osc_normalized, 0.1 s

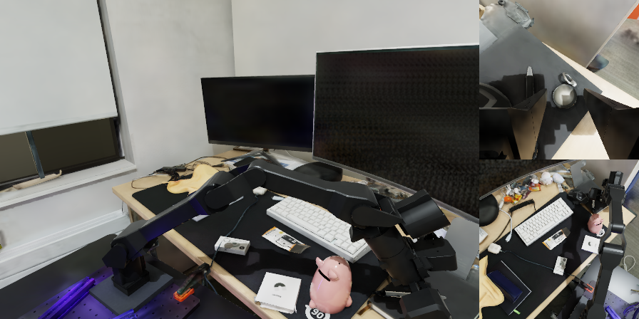R 242 -586 55, 23 -53 -82, -93 -38 -1, 48. Camera -295 -565 508, 75 56 -33, 58 -81 -5

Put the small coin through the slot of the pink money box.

[0.000, -0.003, 0.021, -0.012, -0.007, -0.001, -0.12]
